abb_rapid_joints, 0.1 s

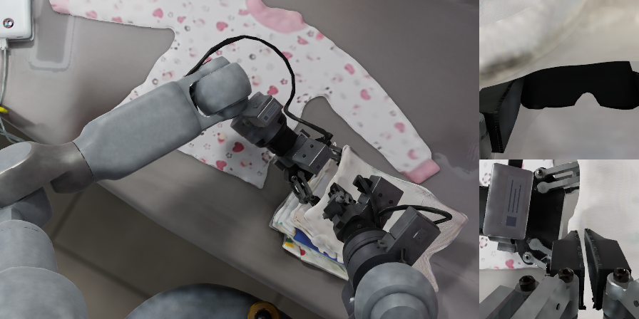R joints -42 55 -21 131 107 -19 75, 372 11 167, 48 38 -79, 0 -90 -43, 7. L joints 37 -55 17 -79 -24 -8 67, 383 -21 82, -15 -93 -35, -99 16 0, 70. Camera 152 65 1149, 19 10 -98, 47 -88 0
T_ROB_R: MoveAbsJ [-41.6,55.3,-20.9,131.3,106.6,-18.6,75.3], vmax, fine, tool0;
T_ROB_R: g_MoveTo 6.8;
T_ROB_L: MoveAbsJ [36.6,-55.3,16.6,-79.4,-24.0,-7.8,67.0], vmax, fine, tool0;
T_ROB_L: g_MoveTo 70.2;

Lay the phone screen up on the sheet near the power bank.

T_ROB_R: g_MoveTo 0.0;
T_ROB_L: MoveAbsJ [36.4,-54.5,16.4,-79.4,-24.5,-7.8,67.6], vmax, fine, tool0;
T_ROB_L: g_MoveTo 54.2;
